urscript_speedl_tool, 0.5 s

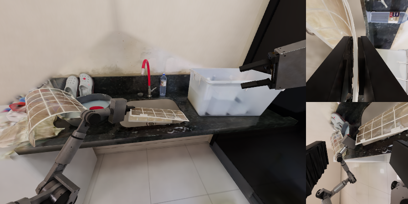R 363 116 402, -79 43 44, 51 86 8, 71. L -142 404 613, 58 35 74, 20 -94 29, 5. Base. Camera 477, 0 50 87, 100 -1 0

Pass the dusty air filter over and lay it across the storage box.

speedl(in_tool([0.000, 0.000, 0.000, 0.00, 0.00, 0.00]), a=5) # right
rq_move(0) # right
speedl(in_tool([-0.002, 0.010, 0.000, -0.05, 0.03, -0.03]), a=5) # left
rq_move(255) # left
set_base([0.000, 0.000, 0.000])
